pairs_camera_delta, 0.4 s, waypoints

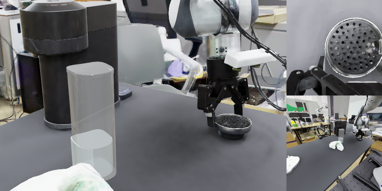R 203 68 878, 10 98 17, -84 17 -52, 83. Camera 381, 0 -94 -34

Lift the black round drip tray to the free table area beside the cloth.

position x=+2 y=+7 z=-4 rotation rx=+1.6 ry=+0.6 rz=+0.2 grip=+1
